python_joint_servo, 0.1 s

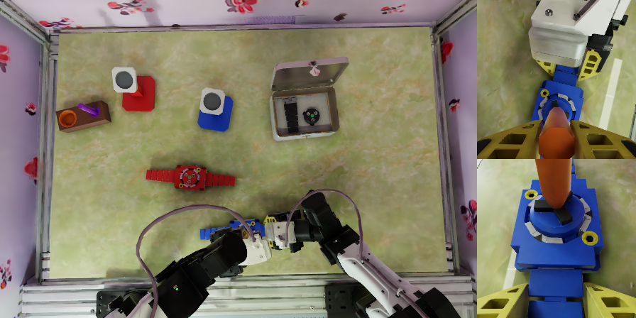R joints 30 96 27 9 -47 -50, 183 -57 14, -8 80 -60, 100 8 -3, 35. L joints -53 79 54 -32 11 18, 179 6 128, 16 -53 -83, -96 -27 -1, 18. Camera 307 20 862, 9 0 -100, -2 -100 0
right.servo_j([0.522, 1.677, 0.464, 0.153, -0.817, -0.874])
right.gripper.move(0.035)
left.servo_j([-0.932, 1.387, 0.935, -0.553, 0.190, 0.319])
left.gripper.move(0.018)

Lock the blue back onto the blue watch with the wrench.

right.gripper.move(0.020)
left.servo_j([-0.929, 1.425, 0.944, -0.547, 0.195, 0.309])
left.gripper.move(0.003)
